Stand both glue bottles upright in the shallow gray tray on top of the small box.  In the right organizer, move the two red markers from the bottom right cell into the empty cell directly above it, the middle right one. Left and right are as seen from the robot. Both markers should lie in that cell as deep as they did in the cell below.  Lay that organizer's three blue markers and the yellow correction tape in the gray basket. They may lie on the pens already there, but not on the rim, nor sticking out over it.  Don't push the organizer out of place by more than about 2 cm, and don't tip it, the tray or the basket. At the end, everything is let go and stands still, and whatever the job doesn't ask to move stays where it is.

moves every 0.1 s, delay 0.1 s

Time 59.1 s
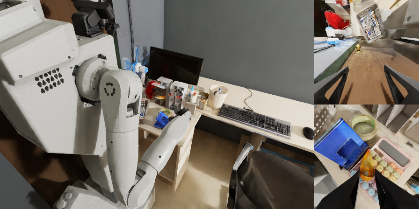C538 R527698449483582554596500529036e473679336 L424588512502600498451499413089e391474428

R500500500500500500465
R500500500500500500465
R500489500500495500490
R499478500500490500490
R499464502501485499490
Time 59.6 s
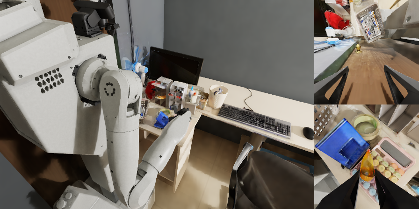C538 R526696448478583552593502536036e478678335 L424588512502600498451499413089e391474428

R498455504501482498490
R488464511501485498490e556486492
R479477516501490498490e545487492
R468486515500492500490e533490496
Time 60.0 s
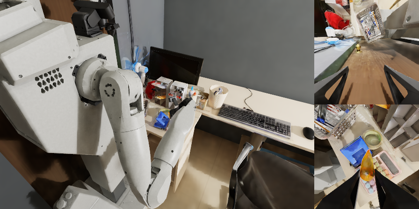C538 R523682452470582548585500553036e494676335 L424588512502600498451499413089e391474428

R468490514500494500490
R470493516500497499490
R469493519501498499490
R479494512e508500507
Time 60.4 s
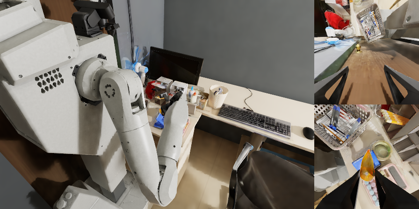C538 R508680458466583545581501559036e500674336 L424588512502600498451499413089e391474428

R480495512501499500490e508500507
R475497514
R468497518500498500490
R478496513
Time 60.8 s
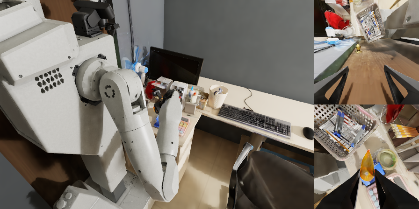C538 R498680463465583544579501561036e502675339 L424588512502600498451499413089e391474428

R480496513
R476497515501500499490
R464497518
R476496512e486509516
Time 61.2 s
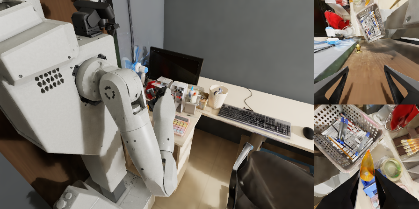C538 R487680468465583544578501562036e499677345 L424588512502600498451499413089e391474428

R479496513
R474497516501500500490
R463496519501498502490
R473496513
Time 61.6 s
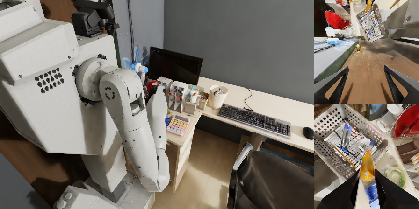C538 R477679473464583543577500564036e491681352 L424588512502600498451499413089e391474428

R478498514
R475502515500500500490e469507518
R465502518
R464508517500498502490
